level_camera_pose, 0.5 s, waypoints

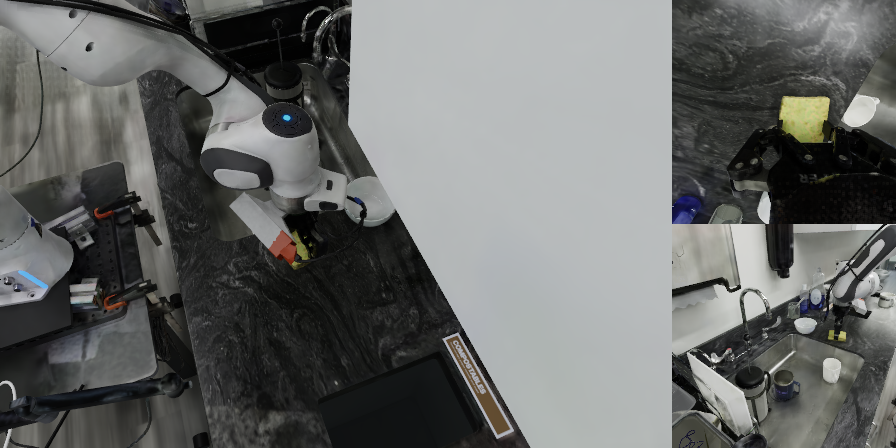R -68 787 483, 0 100 1, -64 -1 77, 68. Camera 800, 0 83 56, 100 0 0
R483697371500600501436499577068

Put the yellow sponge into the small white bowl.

R506674384534593512458503591027
